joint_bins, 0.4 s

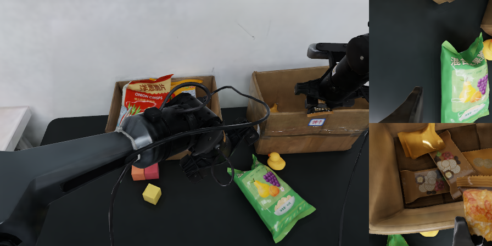R joints 9 108 -86 -9 48 21, 461 -258 220, 41 -6 -91, -14 -99 0, 42. L joints -46 106 -79 8 38 -77, 334 -24 205, 37 -30 -88, 36 -83 44, 100. Camera 21 44 656, 67 2 -74, -1 -100 -4

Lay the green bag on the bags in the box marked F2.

110 150 95 145 133 91 101 116 157 106 132 133 106 255
